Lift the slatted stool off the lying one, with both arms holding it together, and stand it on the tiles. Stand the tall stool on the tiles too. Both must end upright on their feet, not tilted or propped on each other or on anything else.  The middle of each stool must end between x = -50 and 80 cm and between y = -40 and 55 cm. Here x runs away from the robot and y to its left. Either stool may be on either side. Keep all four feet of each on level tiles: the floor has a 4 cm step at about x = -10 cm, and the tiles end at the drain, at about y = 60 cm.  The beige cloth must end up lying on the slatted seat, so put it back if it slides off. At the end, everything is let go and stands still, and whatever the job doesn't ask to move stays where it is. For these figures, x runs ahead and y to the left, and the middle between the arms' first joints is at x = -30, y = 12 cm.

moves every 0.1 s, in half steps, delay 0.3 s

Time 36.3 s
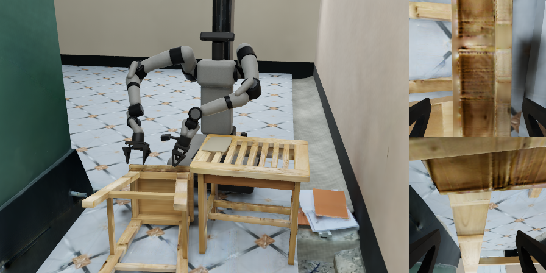C520 R414696683492585448598497481075e411601777 L462697690463593494508509599089e550610710

R501518474 L488524504
R499516480 L490520504
R501512482 L492518506
R503510484 L494516506
R502506488 L494512508
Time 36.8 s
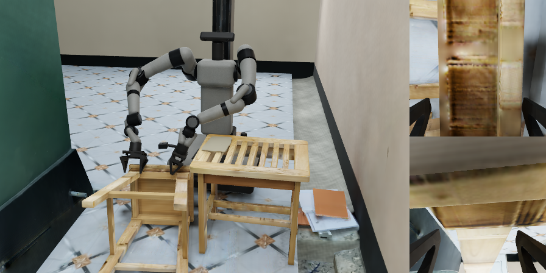C520 R412704680492585448598497481075e412608773 L459706689463593493507510599089e546616711

R500504490 L496510506
R500504488 L496510506
R498504488 L496512506
R502504488 L496512506
R500504490 L496508506
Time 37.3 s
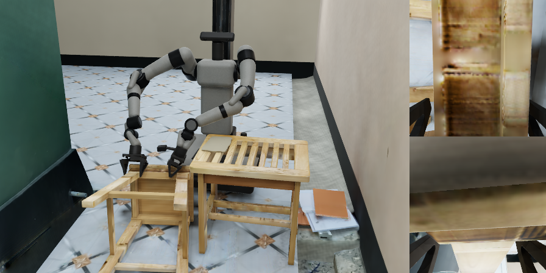C520 R412707678492585448598497481075e413611771 L458709689463593493507511599089e544618711

R500500492498500500460 L498504506502502500460
R500496492498500502460 L500500506502502500460
R500498496500500502460 L500500506502502500460
R500498496500500500460 L502500504502500500460
R500498494500500500460 L502500502502500500460
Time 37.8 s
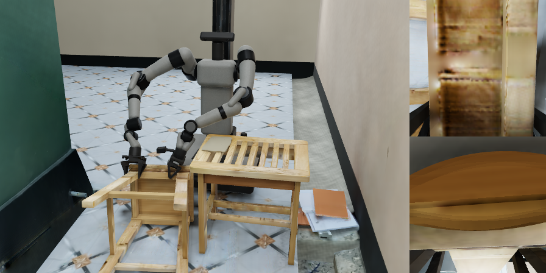C520 R412707677492585447598497481056e413612770 L457710690463593494508510599073e543619712

R502498494500500500460 L500500504502500500460
R502498494
R504498494
R504498496
R504498494
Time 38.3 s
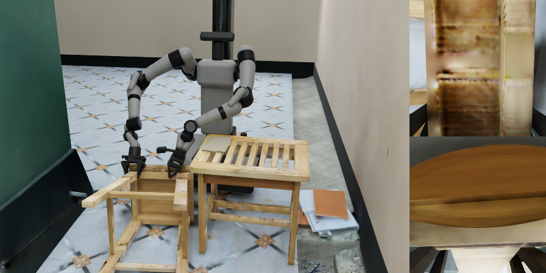C520 R412707677492585448598497481056e414612769 L457710690463593494508510599073e543619712

R504498494
R504498496
R504496494
R504496494
R504494492 L500496498
R502490490 L500490496502500500490
R504484486502500500490 L498484492504500500490
R505480484504500500490 L496478494506502500490
R501472478504500500490 L498472490508502500490
R493462472504502502490 L495462484508500500490
R491450468502502502490 L491450480510500500490
R487440466502502502490 L487442478510498502490
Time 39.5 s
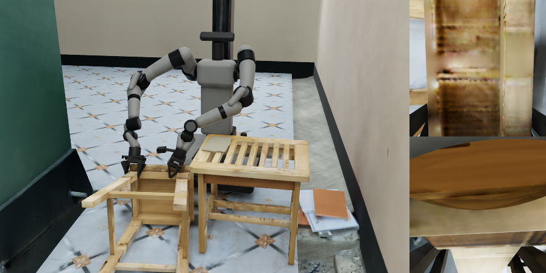C520 R413708677493587452598497481056e414611768 L458710690464593496509507599072e543617711

R481438475502502502490 L484438487510498502490
R481436483502504502490 L482436497510500502490
R478434495500504502490 L478434507510500502490
R474434503500506502490 L476434511508500504490
R468434511500506502490 L471434517508502506490
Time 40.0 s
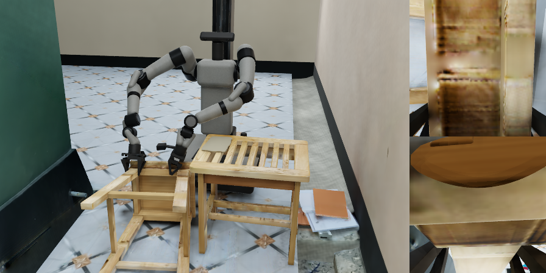C520 R414702675494591459598497481055e415608766 L459703687466594503509500600073e543612710

R468434511500506502490 L473434515506502504490
R466432511500506502490 L471432515506502504490
R466432511500508502490 L471432515504502506490
R468432511498508502490 L474434513504502506490
R470432511498506504490 L476434513504502506490
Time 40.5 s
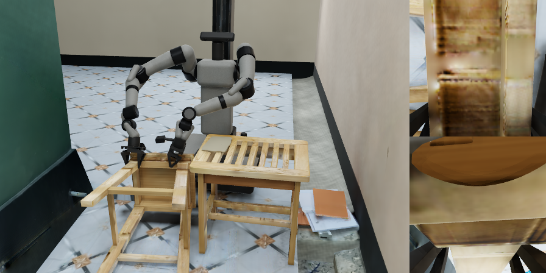C520 R413695681495593464598497480055e413602769 L458694693469594511510492599073e544607709

R470432511500506504490 L476432513504502506490
R472432513500506502490 L479432515504502504490
R474434513500506504490 L479434515504502504490
R475434515500506504490 L479436517504502506490
R475434515500506504490 L481436517504500506490
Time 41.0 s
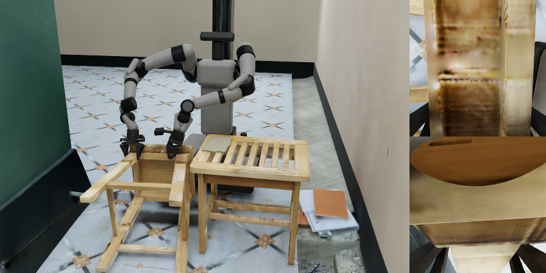C520 R412687688496595470598498478055e412595773 L457686700469594517512486598073e544603709

R476434513500506504490 L481436517504500506490
R474434511500506504490 L479434515506502504490
R472432509500506504490 L480434513506502504490
R470430505502506504490 L474428507506502504490
R468428503502506502490 L472428505508502504490
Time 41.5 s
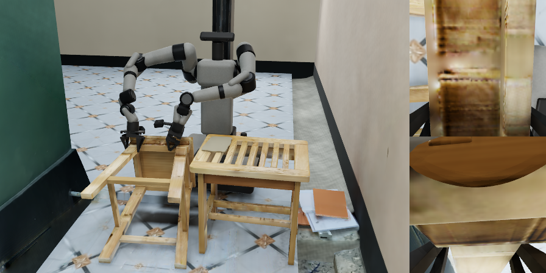C520 R411681696496597477597498477055e411589777 L457678707470592524513479597073e545600709

R470430495502506502490 L470428499508502504490
R468430493502506502490 L470428495510502504490
R468430493504506502490 L470428493510502504490
R468430493504506502490 L470426497510502504490
R470432499504506502490 L470428501510502504490
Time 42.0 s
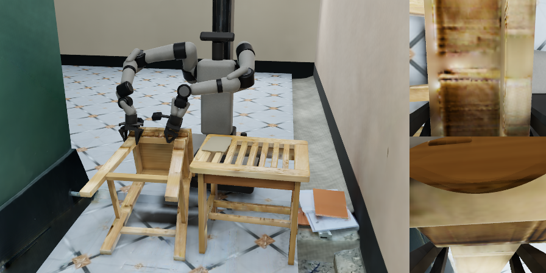C520 R409672700497599485597499476055e412585778 L454668710473590533514470594073e542595709

R470432503504506502490 L470428503510502504490
R472434507504506502490 L472428509512502504490
R474434507502506502490 L472426513512502504490
R476436511504506502490 L476428513512500502490
R478436513504506502490 L475428517514500502490
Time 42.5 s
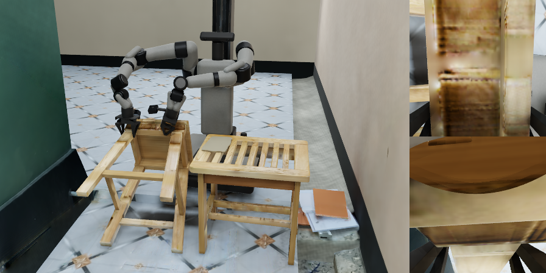C520 R406664704498600495596501474055e413582776 L451658712474586543515459590073e538589710

R480438511506504502490 L479428515516500503490
R484438511506504502490 L481430515516500503490
R490444508506504502490 L487434516516500503490
R494450508506502502490 L492438514518498503490
R494462500504502500490 L492450508516498503490
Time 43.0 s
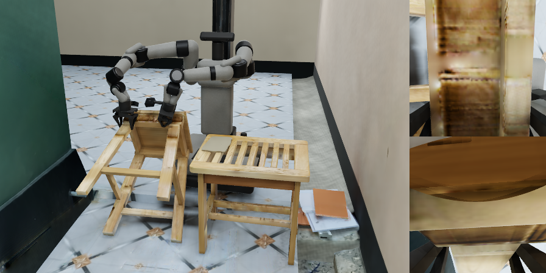C520 R404656710499600508596503472055e415578774 L449648717477580555515447584073e534584712

R494470498504502500490 L492458506518498501490e488474512
R494480496504502500490 L492468506516498501490e488478510
R496486498504500502490 L492474508516498503490
R496488500 L494476512516498503490
R496486500 L494476514514500502490
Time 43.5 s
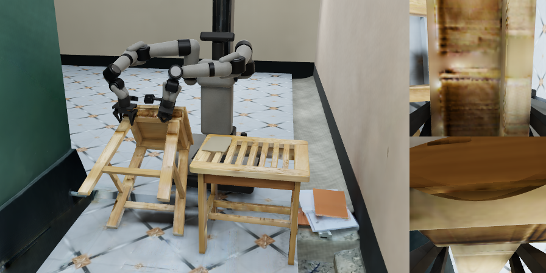C520 R404653711501599515596503471056e418576771 L449644717478577561514441580073e532581714

R494486502e508486498 L494476514512500502490
R494486502e508486498 L494478514512500504490
R492484500 L494478512512498504490
R494486502 L494478514512500504490
R494488502 L494478514510500504490
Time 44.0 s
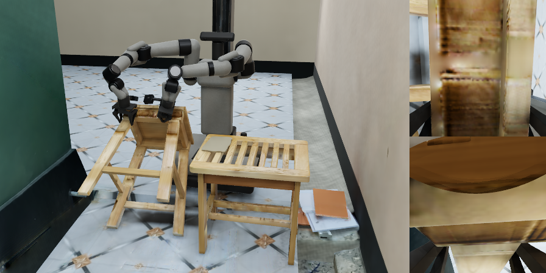C520 R404653711501599515595504470055e419575769 L449644716478576562513440579074e532580714

R494488502 L494480514508502504490
R496490500 L494484510
R496494498 L494488508
R496496498 L494492508
R496498498 L496492506
